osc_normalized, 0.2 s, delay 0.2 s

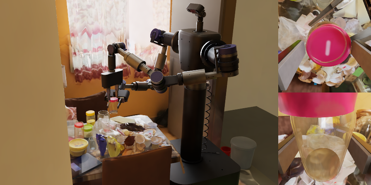R 555 13 214, 46 86 -21, 88 -47 -1, 59. L 554 14 279, 0 -1 -100, -89 -47 0, 58. Camera 978 1677 932, -32 -88 -34, -94 34 0

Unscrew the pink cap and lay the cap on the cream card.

[0.000, 0.000, 0.000, 0.006, 0.003, 0.002, -0.14, -0.002, 0.005, 0.005, 0.002, 0.001, 0.565, -0.19]
